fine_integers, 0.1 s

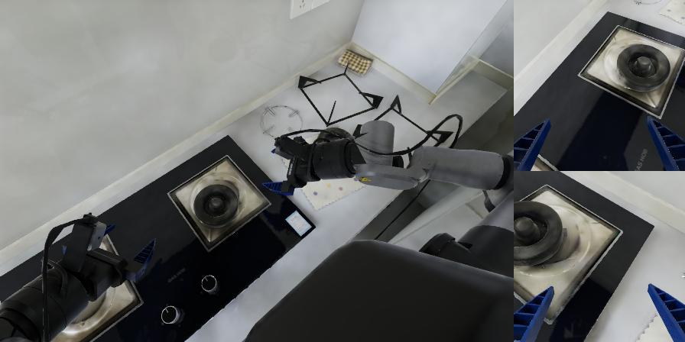R 406 -264 95, 67 37 -64, 57 -81 14, 97. L 439 117 165, 41 -67 -62, -85 -53 0, 97. Camera 138 11 741, 39 -32 -87, -63 -77 0
40650,-26379,9482,-25754,-9119,-12562,9721,43928,11697,16534,21792,-12109,10607,9735

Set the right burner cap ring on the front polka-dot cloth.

40710,-22728,9549,-25129,-9875,-12446,9844,43923,11696,16533,21782,-12113,10608,9840
